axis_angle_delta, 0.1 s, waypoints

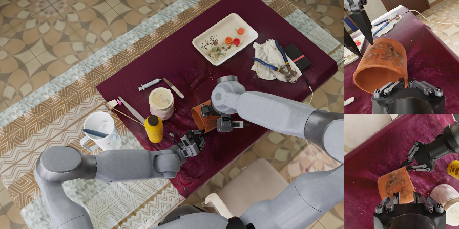R 429 -263 145, 22 3 -98, 21 97 8, 33. L 402 -262 27, 38 -73 -57, -90 -16 -40, 8. Camera 99 -5 1158, 35 -12 -93, -32 -95 0

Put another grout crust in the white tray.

right position: 0.0 0.0 -0.4; rotation: 0.62 -0.72 -0.32 0.6; gripper: 3.4
left rotation: -0.12 0.89 0.44 0.8; gripper: 0.0
